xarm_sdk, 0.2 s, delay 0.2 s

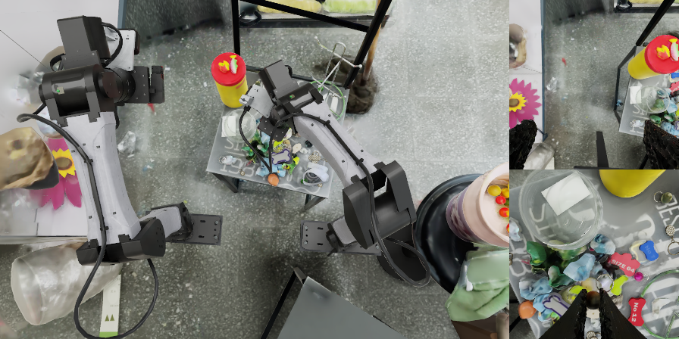R 277 -13 108, 16 24 -96, 88 -47 3, 13. L 273 261 318, 46 2 -89, 3 -100 -1, 94. Camera -30 -17 982, 20 4 -98, 6 -100 -3
right.set_servo_cartesian([276.6, -12.6, 108.3, 178.3, -16.8, 62.4])
right.set_gripper_position(121)
left.set_servo_cartesian([273.3, 260.6, 318.2, -179.6, -27.7, 1.6])
left.set_gripper_position(850)

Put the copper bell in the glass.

right.set_servo_cartesian([283.8, 40.8, 135.3, 178.3, -4.5, 80.5])
right.set_gripper_position(79)
left.set_servo_cartesian([273.3, 260.5, 318.3, -179.6, -27.7, 1.6])
